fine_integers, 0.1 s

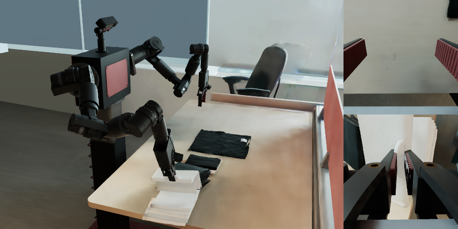R 543 -583 198, 0 46 -89, 14 -88 -46, 9. L 365 463 131, -3 -2 -100, 2 -100 2, 86. Camera 936 -1677 868, -32 88 -34, 94 34 0
54320,-58254,19818,-26579,-1824,-510,876,36531,46266,13096,31227,248,-489,8560

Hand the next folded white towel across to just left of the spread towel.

54322,-58244,19836,-26577,-1825,-511,0,36521,46275,13111,31231,241,-482,8560
